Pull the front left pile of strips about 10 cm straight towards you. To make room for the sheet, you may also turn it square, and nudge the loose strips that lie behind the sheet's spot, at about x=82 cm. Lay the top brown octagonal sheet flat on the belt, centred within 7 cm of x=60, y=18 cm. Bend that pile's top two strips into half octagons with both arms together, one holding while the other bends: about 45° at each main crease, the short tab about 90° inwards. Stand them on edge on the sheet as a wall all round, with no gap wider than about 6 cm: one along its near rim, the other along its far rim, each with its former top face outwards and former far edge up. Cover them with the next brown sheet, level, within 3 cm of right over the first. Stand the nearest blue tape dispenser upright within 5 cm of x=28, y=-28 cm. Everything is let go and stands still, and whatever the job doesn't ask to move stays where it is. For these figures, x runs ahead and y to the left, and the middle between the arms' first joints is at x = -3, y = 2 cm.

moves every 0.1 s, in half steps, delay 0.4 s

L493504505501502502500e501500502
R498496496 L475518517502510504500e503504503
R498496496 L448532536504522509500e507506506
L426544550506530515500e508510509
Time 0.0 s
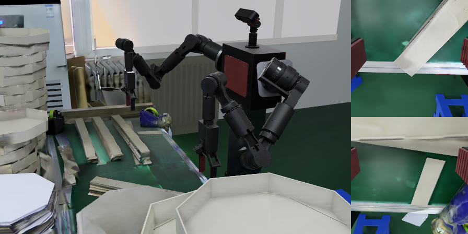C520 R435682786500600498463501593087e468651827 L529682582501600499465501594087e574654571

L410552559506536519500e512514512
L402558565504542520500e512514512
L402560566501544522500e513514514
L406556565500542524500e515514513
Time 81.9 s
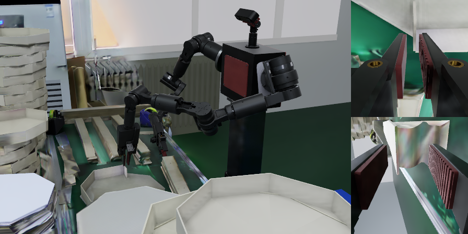C520 R487713704522521405495598521041e504665856 L442706671490594531407501464021e527624615

L545450448461510501500
L526470469477506503500
L507490491494502501500
hold
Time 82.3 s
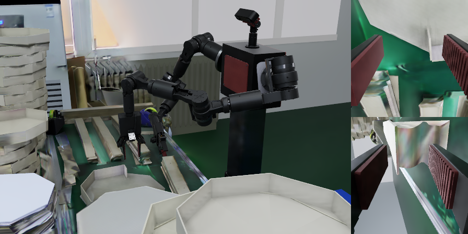C520 R487713704522521405495598521041e504665856 L450697662500599515404504474060e524616618

hold
hold
hold
hold
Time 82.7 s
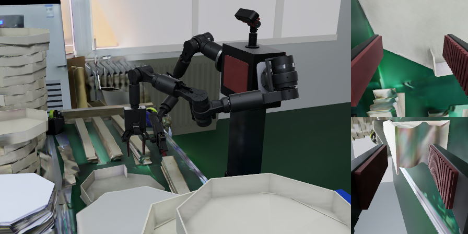C520 R487713704522521405495598521041e504665856 L455692656500600501403500476060e523615616

L506506498e502506495
L519518488503502497500e508522479
L538534477504504494500e517540460
L556548458506504493500e529558437
L573554442508504492500e544572420
L585556424508502492500e560580408
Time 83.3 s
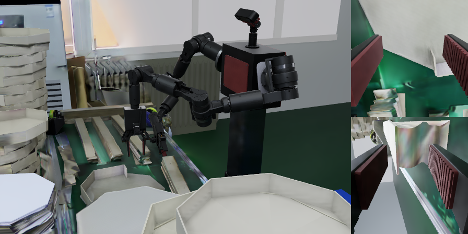C520 R487713704522521405495598521041e504665856 L456693656500600502403501478060e525618613

L592552410507502495500e576580404
L600544398e591576399
L603532386500498500500e605568400
L604520378499496503500e613556403
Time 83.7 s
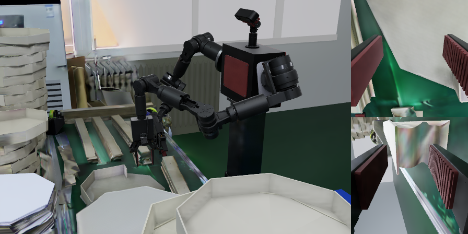C520 R487713704522521405495598521041e504665856 L467702647504600506402506480060e531628602

L602510379495494504500e616542410
L598500383492494506500e613528423
L588490396492496506500e602516434
L573486412492496506500e586506447
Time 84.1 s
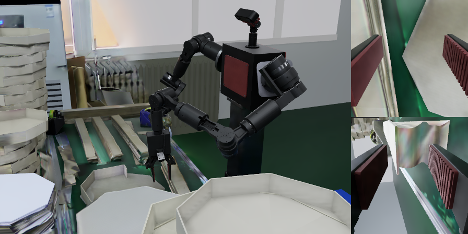C520 R487713704522521405495598521041e504665856 L490709624505600508402506481060e551643582

L556488434491498504500e565502463
L535492461494500502500e539500479
L515496485e518500490
L503500497
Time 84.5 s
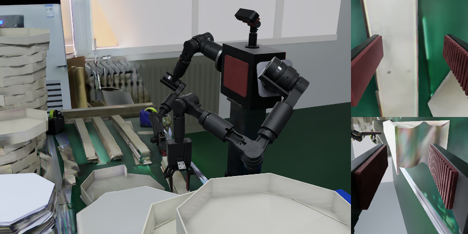C520 R487713704522521405495598521041e504665856 L507708603500600503403501477060e570648568

hold
hold
hold
L500512500
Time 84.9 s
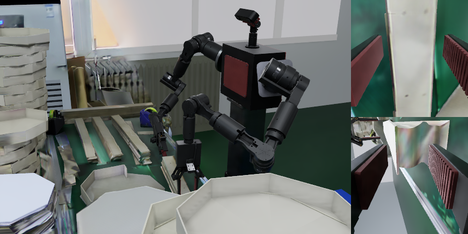C520 R487713704522521405495598521041e504665856 L511707598499600500403499478060e577648565

L501524497
L502530499
L503520501
L501516502
L500520500
L500514500500498500494
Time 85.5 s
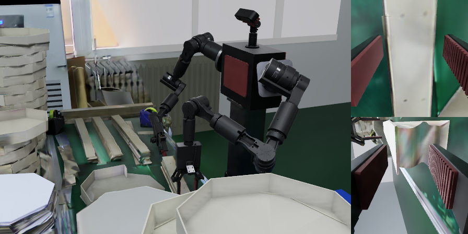C520 R487713704522521405495598521041e504665856 L511710598499600500403499477060e578648565

L500504500500500500494
L500500500500500500494
hold
hold
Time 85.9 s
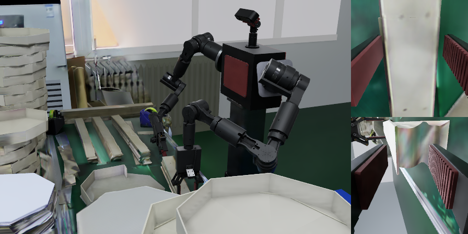C520 R487713704522521405495598521041e504665856 L511713598499600500403499477060e579649565

hold
hold
L500496500500500500490
L500492500500500500490
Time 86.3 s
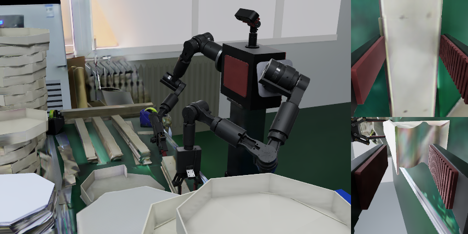C520 R487713704522521405495598521041e504665856 L511713598499600500403499477054e580649565

L500494500500500500493
L500498500500500500495
L499494503500500500495
L498490505500500500495
L496492517500500500505
L494498527
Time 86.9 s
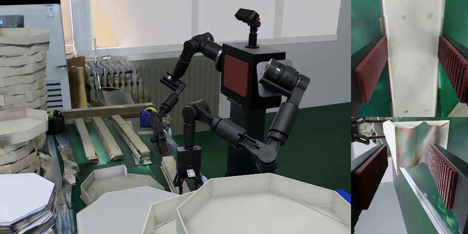C520 R487713704522521405495598521041e504665856 L512713598499600500403499477049e579649565

L493500529
L495500518
L495500519
L495500524
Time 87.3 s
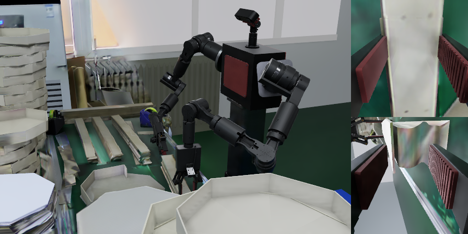C520 R487713704522521405495598521041e504665856 L511712600499600500403499476049e578649566

L493500529
L495500524
L495500524
L494500527
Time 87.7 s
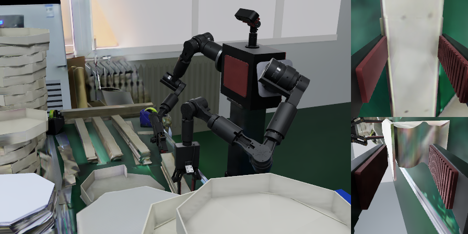C520 R487713704522521405495598521041e504665856 L510712604499600500403499477049e575650568

L491500530
L493500525
R500496500500500500460 L497500512e495512518
R500492500500500500460 Le502512514
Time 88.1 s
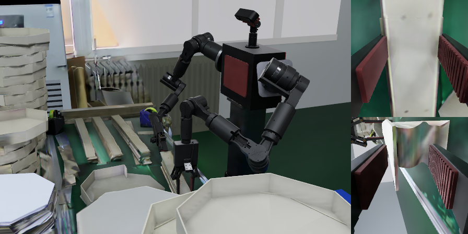C520 R487713704522521405495598521041e504665856 L509712610499600500403499477049e572651571

R500488500500500500470 L501500502500500500517
R500486500500500500490 L501500502500500500517
R501484502 L500498500500500500533
R501480502497500499500 L500496500500500500523
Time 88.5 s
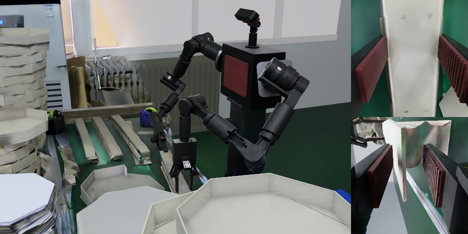C520 R487712704522521405495598520010e504665856 L508712613499600500403499477049e570653574

R499486503 L500496500500500500516
R498490501497500499500 L501502497500500500507
R500486500 L503508497
R500484500496500500500 L502512495e509512507
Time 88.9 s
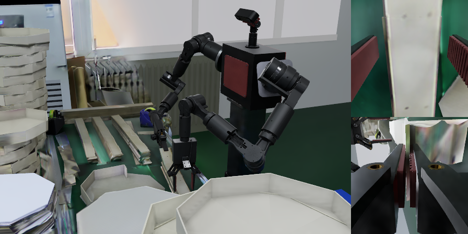C520 R487707703522519404496598519002e503664857 L508711613499600500403499477079e570653575

R500484500 L500512496e508512509
R500486500495500498498 L502510499
R501488502 L501508497
R500488500 L501508497503500501500
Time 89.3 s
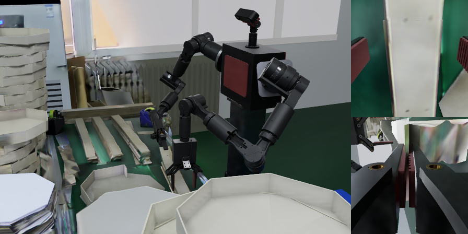C520 R487706704522518404496598518002e504664858 L507712612499600500403499477083e570654575

R500490500497500499500 L501506497
R500490500496500500500 L503506497503500501500
R500492500 L501504497
R500494500497500499498 L502504499502500499500
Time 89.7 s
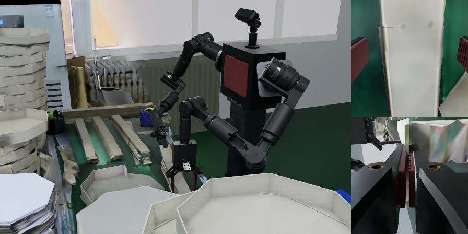C520 R487703704523515404497599515002e504664858 L508714612499600501403499477083e572655575

R500494500496500500498 L500504500504500500500
R500492500 L499504498
R500494500497500499498 L501504497
R500494500 L501502497
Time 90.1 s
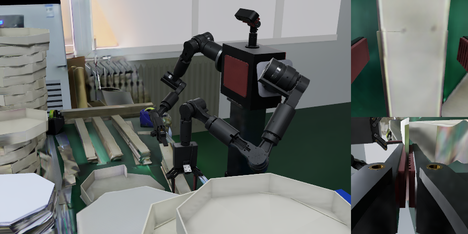C520 R487702704523514404497599513002e505665858 L508715612498600502403499477083e574655575

R500494500 L501502497503500501500
R500494500497500499498 L502504499
R498496501 L502504499
R500494500
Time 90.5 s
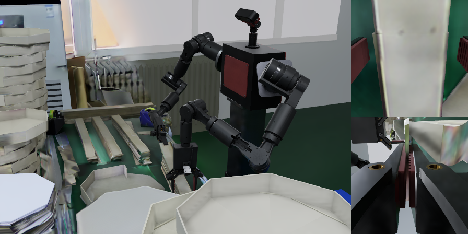C520 R487700704523511403497599511002e506665857 L508716612498600504403499477083e575656574

R500496500497500499498 L499502498502500499500
R500496500 L500504500
R500494500 L502504499503500501500
R500494500497500499498
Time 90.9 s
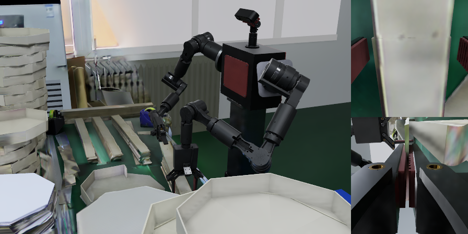C520 R487699704523510403498599510002e506666857 L508716611498600505403499477083e576656574

hold
hold
hold
hold
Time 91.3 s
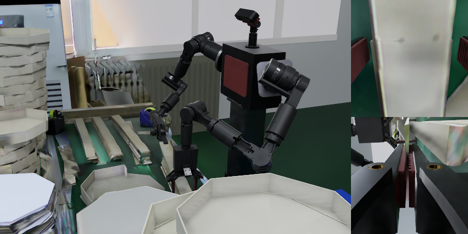C520 R487698704523508403498600508002e507666857 L508717611497600506403499477083e577656573

hold
R501500502489496544498
R500500500479494588498
R499500498477494597498
R498500501478494599498
R498500501478494599498
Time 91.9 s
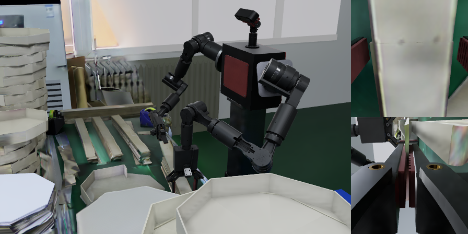C520 R487698704523507403484599504002e508667856 L508717611497600506403499477083e577656573

R500500500477494597498
R499500498480494579498 L498488501
R499500498484496559498 L498476501
R500500500486496554498 L501472502
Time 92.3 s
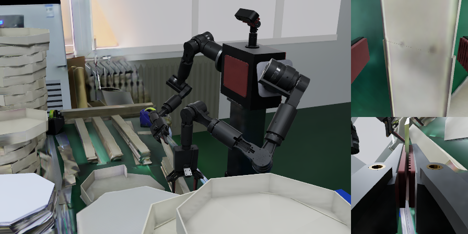C520 R487698704523508403421559487002e514670853 L508717611497600507403499477083e577656573

R500498500490496543498 L498476501
R500500500495498519498 L497476503500500500481
L499472503500500500481
L497470503500500500484
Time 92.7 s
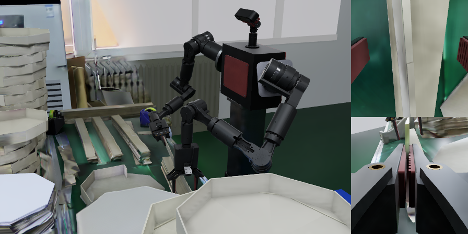C520 R487698704523507403403509478002e519672850 L509714611498600507403499477083e576655573

L496470502
L496470502500500500505
L499478503
L498490501501500502460
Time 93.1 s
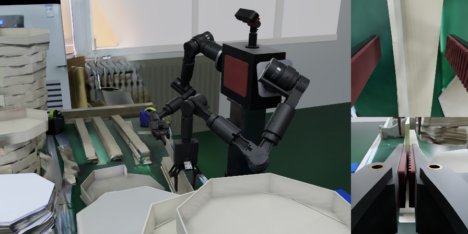C520 R487698704523507403403501477002e519673849 L509709612498600507403500477061e574654573

L500498500501500502460
L500500500500500500460
L500500500500500500466
L500500500500500500485
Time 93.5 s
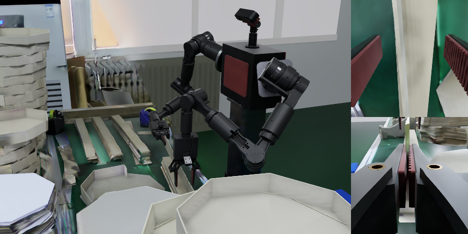C520 R487698704523507403403501477002e519673849 L508704612498600507403500477058e571653573

hold
hold
hold
R507466495499492498499 L508458494497508499498
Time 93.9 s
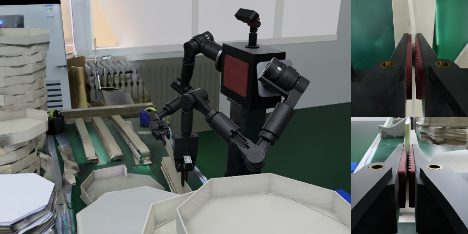C520 R487698704523507403403499476002e519673849 L508704612497600507403499477002e571653573

R515432489495482498499 L518416490494516501498
R519420488494474501499 L517394488492522501498
R519420488493472499499 L516394491492526501498
R518424486493470499499 L513402494494530501498
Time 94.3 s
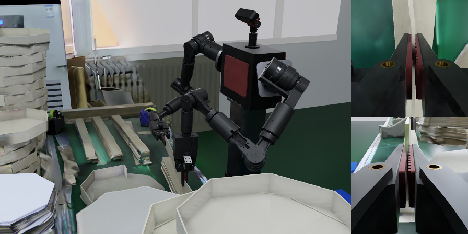C520 R489697704525507403403501475002e517672848 L510702613499600507402500480002e569651573

R520430485495468498499 L510410498496534500498
R519456488496468500499 L503444503497536499498
R517480488498470501499 L499474507498536501498e485468485
R513492490500472500499 L494492511498534501498e495472483
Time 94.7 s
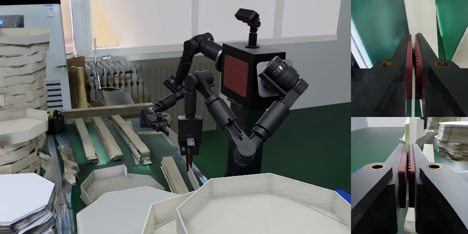C520 R492682702541503409409501459002e506671845 L513684611499600502400500495002e561645572

R513496490501474502499 L490498513500534500498
R509498492500476500499 L484500518500534500498
R508498494500478500499 L482500519500532500498
R505498496500486500499 L487500515500522500498
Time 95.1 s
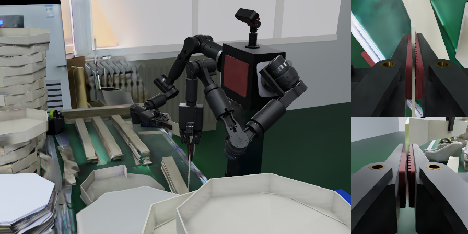C520 R495674699560500420420500440002e491667833 L514674612500600501402500521002e554638572

R503498497500490500499 L486500513500518500498
R504500498498490501499 L481498517500522500498
R504500498500488500499 L479498518500524500498
R502500499500490500499 L477500517498522501498
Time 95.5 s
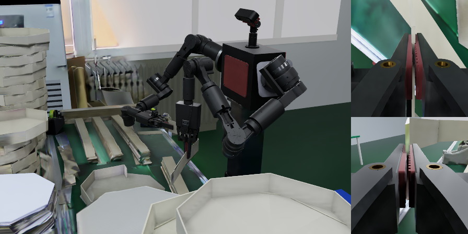C520 R497674698572500431431500428002e482662821 L511674616500600501410499544002e551635573

R502500499500494500499 L477500517498522501498
R502500499498494501499 L475498517500520500498
L481500512500516500498
L491500504500508500524
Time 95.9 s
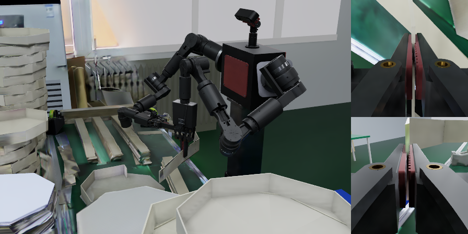C520 R497674698576500435435500424002e480660815 L507674619500600501417499556002e549634574

L498500501500502500524
L500500500500500500521
L500500500500500500507
hold
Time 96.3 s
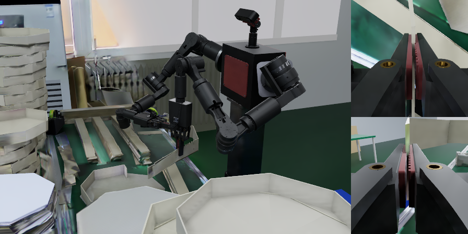C520 R497674698578500438438501422002e478658812 L504674622500600500425500567003e546632576

hold
hold
L492500491
L484500483
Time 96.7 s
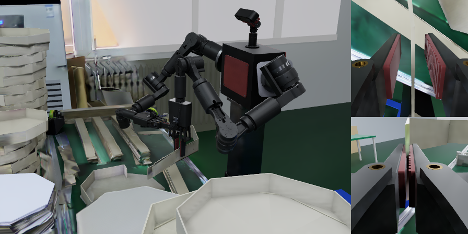C520 R498674698579500438438501421002e478658811 L503674621500600500426500567024e546632576

L482500478
L482500478
L480500478
L480498478
L482498478
L482500479
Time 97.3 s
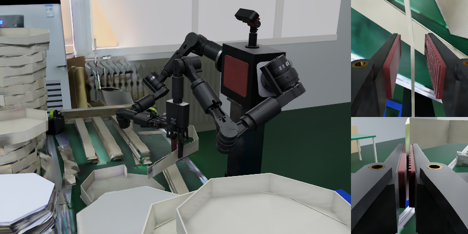C520 R498674698579500438438500421002e478658811 L501674618500600500426500567024e546631575

L487500486
L495500493500498500476
L499500498500500500476
L500500500500500500484
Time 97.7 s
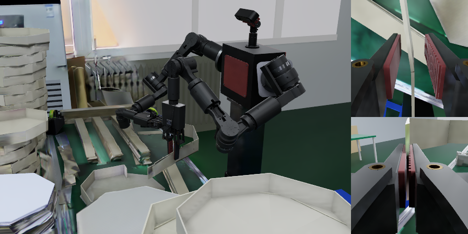C520 R498674698579500438438500421002e478658811 L496674613500600500426500567024e546630574

hold
hold
hold
R500500500500496500498 L506500504500516500498
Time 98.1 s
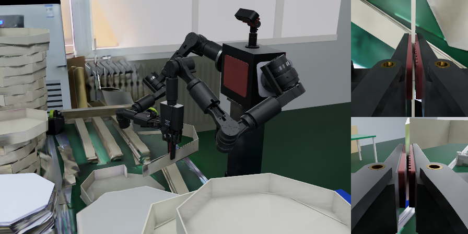C520 R498674698579500438438500421002e478658811 L495674613500600500426500567002e546629573

R501500502500494500498 L513500505500530500498
R500500500502492499498 L516500506500534500498
R500500500502492499498 L514500507500532500498
L509500507500522500498
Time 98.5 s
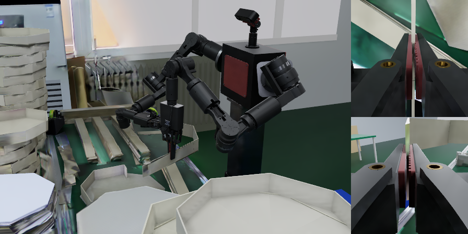C520 R498674698579500439439500421002e478658810 L496674613500600500429500570002e547629573

R500500500500496500499 L509500505500518500498
R500500500500496500498 L511500506500520500498
R500500500502494499498 L511500506500522500498
L506500504500514500498
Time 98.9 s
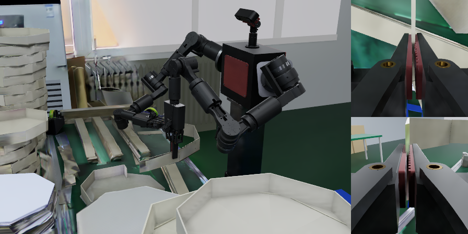C520 R498674698582500442442500418002e476656806 L498673614499600500446500584002e547629572

L505500502500512500498
R500498500500496500499 L506498504500514500498
L509500505500514500498
R501502502 L506500504501512502498
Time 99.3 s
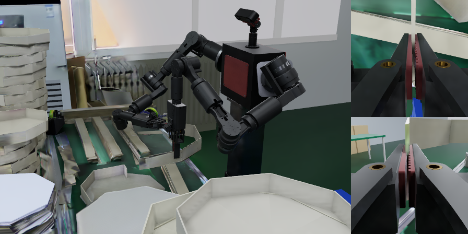C520 R498674698583500444444500417002e476654804 L500673615500600500457500590002e548629572

R501500502500496500499 L506500504501512502498
L505500502500510500498
L503498503500508500498
R500498500 L503498503500506500498
